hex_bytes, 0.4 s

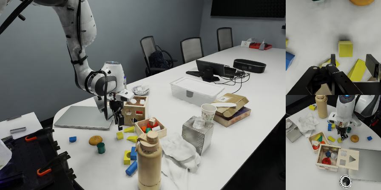R -136 564 775, 0 100 0, -41 0 91, 56. Camera 646, -1 44 90, 100 1 0

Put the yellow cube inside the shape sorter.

7F78028038038067FC5D4
